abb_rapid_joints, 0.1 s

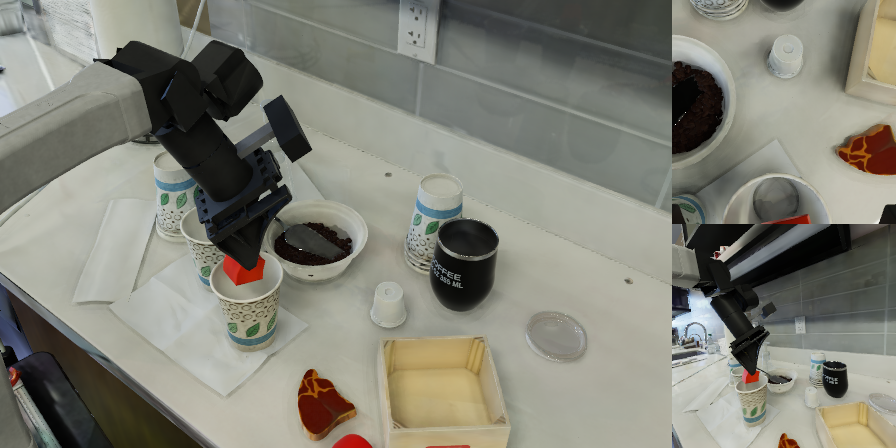R joints 12 95 98 -71 18 32, 341 40 158, 42 -24 -88, -41 -91 5, 36. Camera 41 -487 696, 50 59 -64, 77 -64 0
MoveAbsJ [11.8,94.7,97.9,-70.6,18.3,31.7], vmax, fine, tool0;
g_MoveTo 36.1;

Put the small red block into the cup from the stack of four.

MoveAbsJ [11.0,94.4,92.5,-64.7,15.9,31.3], vmax, fine, tool0;
g_MoveTo 33.1;
